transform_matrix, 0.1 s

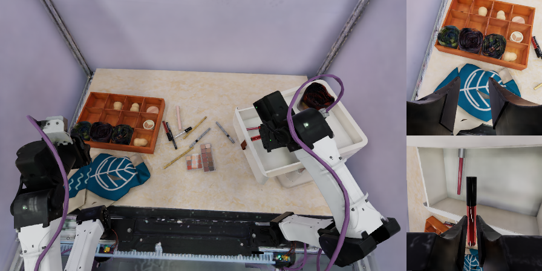R 252 -224 279, 52 -25 -82, -84 -29 -45, 12. L 198 346 261, 89 16 -43, 17 -99 0, 40. Camera -107 -40 894, 50 1 -87, 4 -100 1
right matrix: 0.131 -0.844 0.520 0.252 -0.924 -0.295 -0.245 -0.224 0.360 -0.448 -0.818 0.279; gripper: 0.012
left matrix: 0.420 0.171 0.892 0.198 0.071 -0.985 0.156 0.346 0.905 -0.002 -0.425 0.261; gripper: 0.040

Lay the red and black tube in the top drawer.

right matrix: 0.050 -0.843 0.536 0.248 -0.935 -0.229 -0.273 -0.246 0.352 -0.487 -0.799 0.286; gripper: 0.000
left matrix: 0.418 0.172 0.892 0.198 0.071 -0.985 0.157 0.346 0.906 -0.003 -0.424 0.261
